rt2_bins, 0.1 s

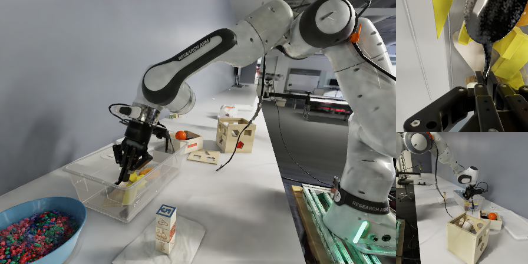R 685 181 42, 11 40 -91, -99 9 -9, 10. Camera 365 617 354, 23 -93 -30, -96 -26 8

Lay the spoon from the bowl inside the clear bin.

0 128 128 128 128 128 128 255
